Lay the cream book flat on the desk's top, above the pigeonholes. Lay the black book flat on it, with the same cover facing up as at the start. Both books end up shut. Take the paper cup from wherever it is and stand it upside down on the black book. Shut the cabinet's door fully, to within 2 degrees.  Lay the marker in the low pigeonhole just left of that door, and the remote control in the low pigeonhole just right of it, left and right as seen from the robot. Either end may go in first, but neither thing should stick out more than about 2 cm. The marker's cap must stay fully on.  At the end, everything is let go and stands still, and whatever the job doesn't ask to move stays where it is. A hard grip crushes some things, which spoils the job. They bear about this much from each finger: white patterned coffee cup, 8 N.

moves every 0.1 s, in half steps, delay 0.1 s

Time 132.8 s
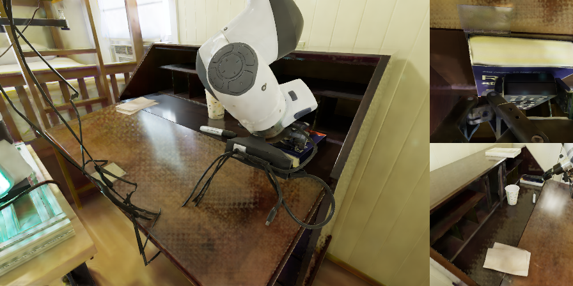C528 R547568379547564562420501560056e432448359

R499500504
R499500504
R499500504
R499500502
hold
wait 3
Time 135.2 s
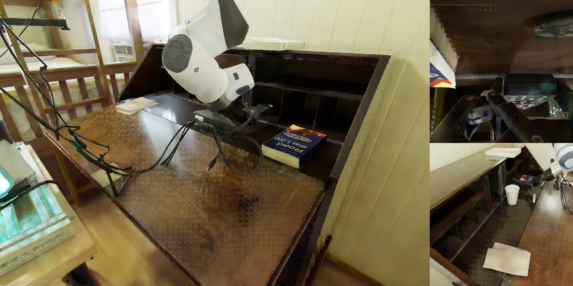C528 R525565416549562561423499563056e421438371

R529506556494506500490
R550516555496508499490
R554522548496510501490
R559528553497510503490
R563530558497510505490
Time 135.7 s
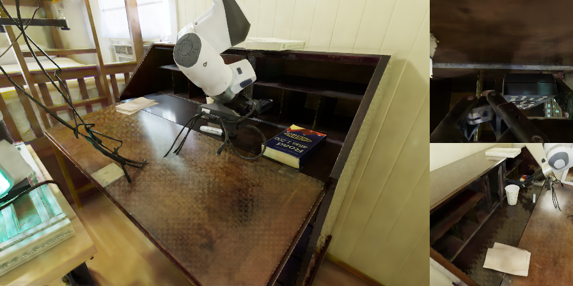C528 R530564427549562561422501562056e423441375

R559528553497510505490
R560528557495508505490
R558528555495508503490
R552524546495508503490
R546524542495508503490
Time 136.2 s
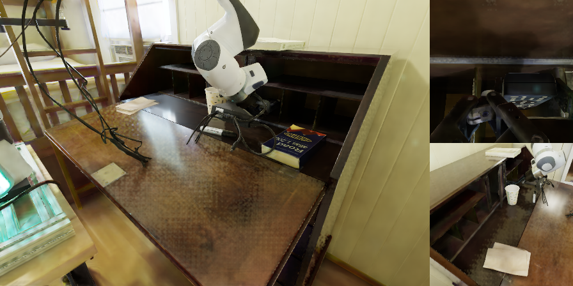C528 R541568439550561561422500563056e430451381

R540524533495508503490
R534520528495508503490
R529518523497508503490
R520514513497506503490
R517512510497506503490
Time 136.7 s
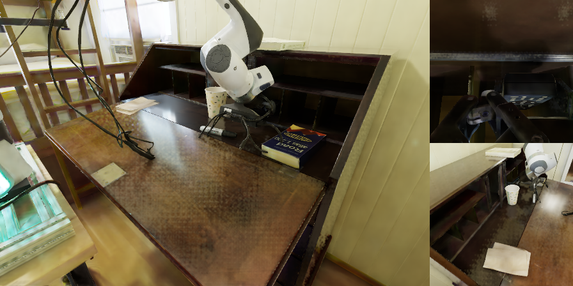C528 R546570444550562561422500563056e433457384

R514512507495508503490
R515512509495508503490
R513514511495508503490
R512514513495506503490
R509514510497506503490
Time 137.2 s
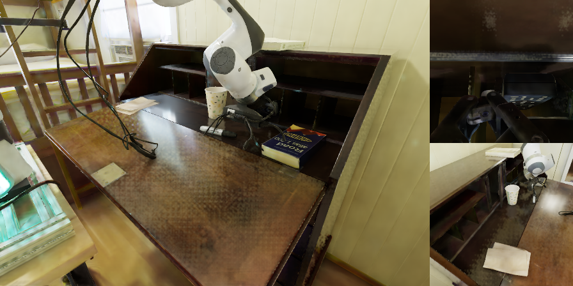C528 R549572446550562561423500563056e434461385

R508510506497506503490
R504508501497508503490
R504504499497508503490
R501504498495506503490
R499502498495506503520
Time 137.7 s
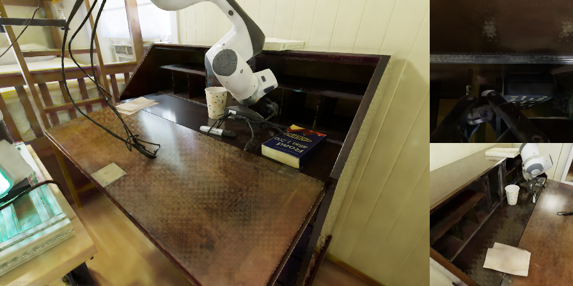C528 R550573447550562561423500564056e435463386

R498502501496506501520
R498502501498504501520
R498504499498502501514
R499504496500502500506
R500504494
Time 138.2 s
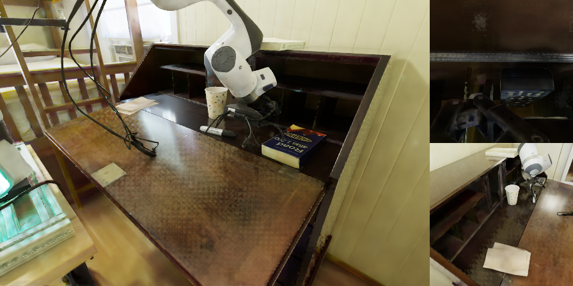C528 R550573448550564558424501565076e434463387

R501504496
R501502496
hold
hold
hold
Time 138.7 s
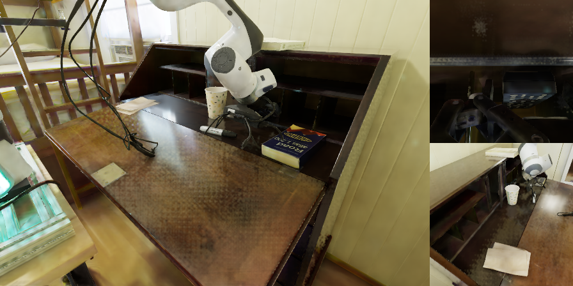C528 R550574447551564558425500566076e435463387

hold
hold
hold
hold
hold
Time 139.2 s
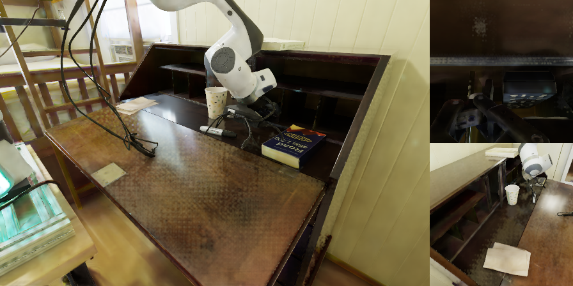C528 R550574447551564558425500566076e434463387

R481484482
R463470462
R464470464
R451456449
R442446439
